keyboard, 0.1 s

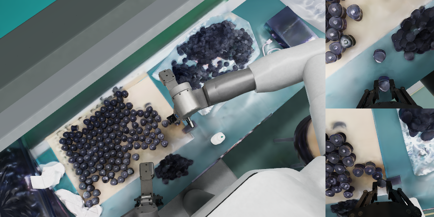R 58 999 190, 0 100 0, 90 0 45, 18. L -44 1025 -66, -2 98 21, 100 0 6, 20. Camera 1054, 0 98 22, 100 0 0

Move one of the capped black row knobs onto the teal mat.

R> a2 s2 q3 x7 L> x5
